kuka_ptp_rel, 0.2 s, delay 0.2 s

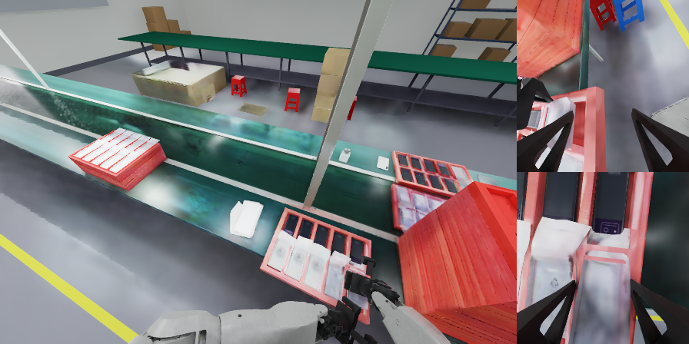R joints 32 -34 7 110 -66 -34 -43, 327 -351 41, 41 -13 -90, -32 -95 -1, 81. L joints 21 14 -90 -85 -24 13 17, 201 -300 31, 4 -78 -62, -76 38 -52, 88. Torso joints -170. Base. Camera 157 59 881, 69 0 -72, 0 -100 0

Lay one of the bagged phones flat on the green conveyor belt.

R: PTP_REL {A1 0.23, A2 -0.14, A3 -0.27, A4 0.25, A5 -0.16, A6 -0.10, A7 -0.02}
R: GRIP(81.7)
L: PTP_REL {A1 0.08, A2 -0.06, A3 0.31, A4 -0.05, A5 0.06, A6 0.52, A7 -0.10}
L: GRIP(89.0)
